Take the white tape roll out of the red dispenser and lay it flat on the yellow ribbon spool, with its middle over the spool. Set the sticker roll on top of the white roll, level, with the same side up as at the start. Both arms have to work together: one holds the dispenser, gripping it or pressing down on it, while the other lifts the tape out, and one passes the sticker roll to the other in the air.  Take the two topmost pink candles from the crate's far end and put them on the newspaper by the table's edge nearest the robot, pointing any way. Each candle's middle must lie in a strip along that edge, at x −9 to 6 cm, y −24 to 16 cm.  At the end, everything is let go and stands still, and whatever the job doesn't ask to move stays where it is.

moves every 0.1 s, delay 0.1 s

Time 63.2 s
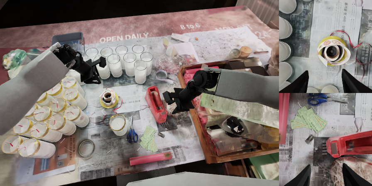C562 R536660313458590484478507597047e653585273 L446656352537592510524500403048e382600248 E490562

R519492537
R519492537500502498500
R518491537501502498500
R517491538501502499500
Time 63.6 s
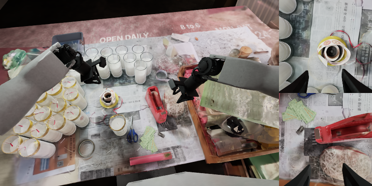C562 R544658326460590484481509598047e653582275 L446656352537592510524500403048e382600248 E490562

R517491536501502499500
R517492537
R516492536501502499500
R515491536
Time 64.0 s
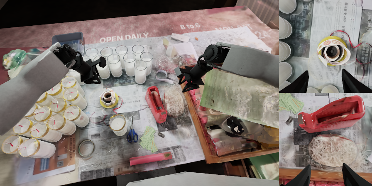C562 R552655339461591485484509598047e652580277 L446656352537592510524500403048e382600248 E490562

R516491535500501499500
R516491536500501498500e491503509
R516492536e491503509
R515493534501502499500
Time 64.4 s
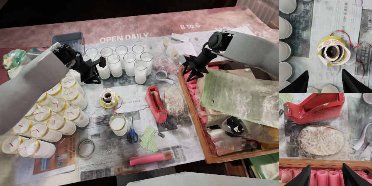C562 R559651354462591487485508599047e649580281 L446656352537592510524500403048e382600248 E490562

R521499528
R524497528500501498500
R528497526499501498500
R529494526
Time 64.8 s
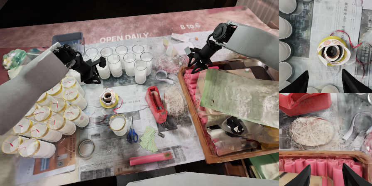C562 R567651364463592486487510599047e647580284 L446656352537592510524500403048e382600248 E490562

R531495523
R533497519500501498500
R536499514
R537499512499501498500
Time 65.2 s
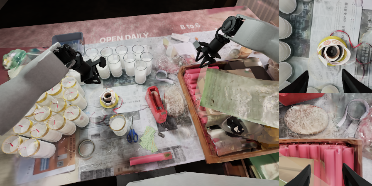C562 R578650372464592485488511599047e647579285 L446656352537592510524500403048e382600248 E490562

R539501509e503501496
R542502508499501498500e503501495
R539500507
R534506502498500498500
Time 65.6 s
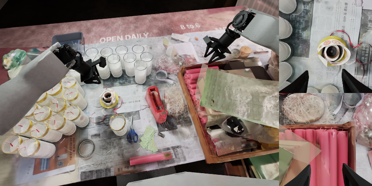C562 R591648376465592485488511599047e647578284 L446656352537592510524500403048e382600248 E490562

R527504502
R521502503
R517501502
R515500501499501499500
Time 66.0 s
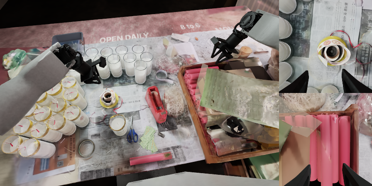C562 R601650377465592484487512598047e648578284 L446656352537592510524500403049e382600248 E490562

R514500501
R512500501
R510501501
R509501501
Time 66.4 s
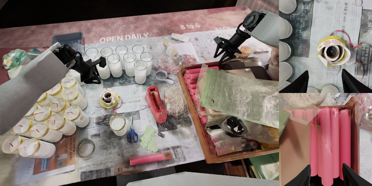C562 R605650378466592483488513598047e648578283 L446656352537592510524500403049e382600248 E490562

R509500500
R508500500
R506500500
R505501500
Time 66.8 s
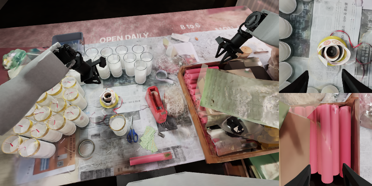C562 R607651378466592483488513598047e648578283 L446656352537592509524500403049e382600248 E490562

R503500499
R502500499e500494502
R502500499
R502498500
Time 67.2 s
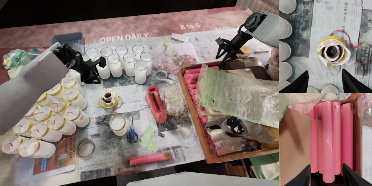C562 R608653377467593482488515598047e648578283 L446656352537592509524500403049e382600248 E490562

R501494503
hold
R501501498
hold
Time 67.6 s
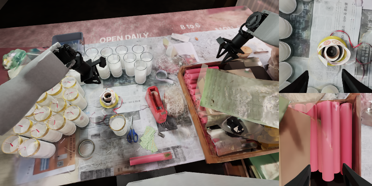C562 R608651377467593483488514598047e648577283 L446656352537592509524500403049e382600248 E490562

hold
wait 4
R495513498498500503500
R491527496498501507500
R493525496498501505500
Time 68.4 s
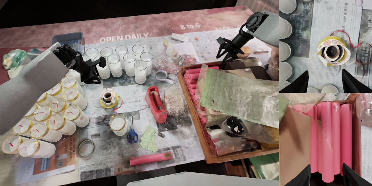C562 R608652378464592484489513598047e648578283 L446656352537592509524500403049e382600248 E490562

R490532491496500506500
R487533493497500508500
R486537493497501509500
R489539493497501507500
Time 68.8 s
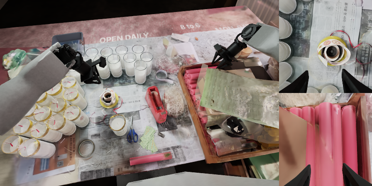C562 R605664376454587482488515598047e645583284 L446656352537592509524500403049e382600248 E490562

R492541494497500504500
R494528496
R494516498
R496509499
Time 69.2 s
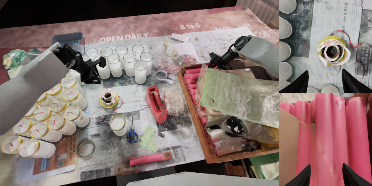C562 R603677374450584479488517598047e641590286 L446656352537592509524500403049e382600248 E490562

R497505501500500501481
R498502500500500501482
R499500500500500500490
R499499500500501500495
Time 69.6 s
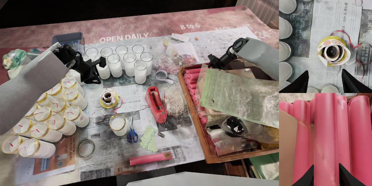C562 R603679374450584479487517598034e639591286 L446656352537592509524500403049e382600248 E490562

R499499501500501500495
R499499501500500500495
R498498501501500500482
R499498501
R500498501
R499498501
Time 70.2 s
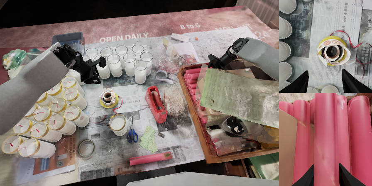C562 R603679374450584479487517598034e640591286 L446656352537592509524500403049e382600248 E490562

R500498501
R499497501
R499496501
R499482501
R499468500
R484457499
R474450502500500501490
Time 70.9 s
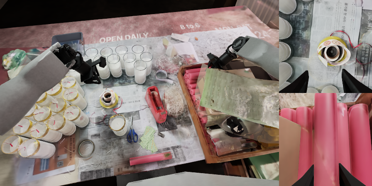C562 R600674374450584480488517598034e641589285 L446656352537592509524500403049e382600248 E490562

R464464501501499502490
R461480499
R460492496
R459493496499498502490e491507505
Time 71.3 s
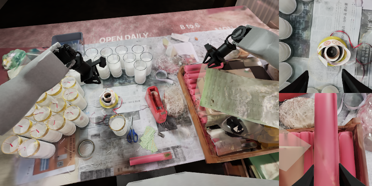C562 R589662376449584483490514598034e644585285 L446656352537592509524500403049e382600248 E490562

R459494496e490509505
R460494496
R461496493499498501490
R459494494
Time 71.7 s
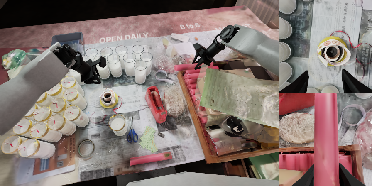C562 R574661376448584483490514599034e640588287 L446656352537592509524500403049e382600248 E490562

R460492495500498501490
R460491492501498502490
R460491488501497502490
R462492485500497501490
